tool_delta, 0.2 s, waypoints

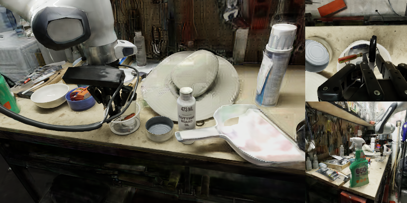R -147 372 513, -1 100 -1, -96 0 27, 23. Camera 449, -5 56 83, 100 8 0

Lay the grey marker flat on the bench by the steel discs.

R499502501501499500501
